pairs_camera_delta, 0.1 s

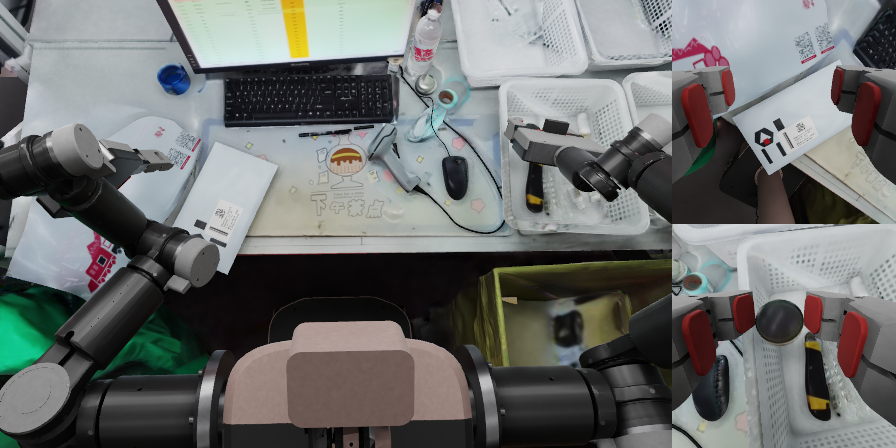R 448 -219 1056, 15 -39 91, 98 21 -7, 46. L -406 -90 980, 0 -7 100, 76 -65 -4, 106. Camera 1121, 0 -26 -97

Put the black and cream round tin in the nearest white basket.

R: position x=+47 y=+8 z=+17 rotation rx=-1.1 ry=-2.9 rz=-7.6 grip=-1 | L: position x=+0 y=+0 z=+0 grip=-1
